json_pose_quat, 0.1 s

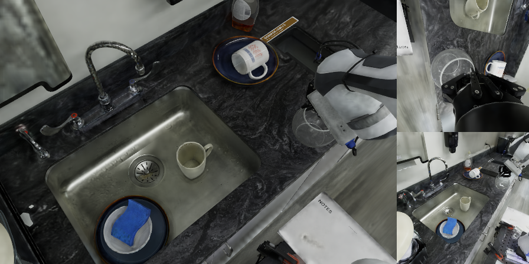R 389 -371 134, 49 1 -87, 87 3 49, 5. Camera 173 177 855, 40 -31 -86, -62 -79 0
{"arm": {"position": [0.389, -0.371, 0.134], "rotation": [0.179, 0.673, 0.694, 0.182], "gripper": 0.005}}

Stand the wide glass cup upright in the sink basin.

{"arm": {"position": [0.443, -0.327, 0.167], "rotation": [0.181, 0.673, 0.693, 0.185], "gripper": 0.000}}
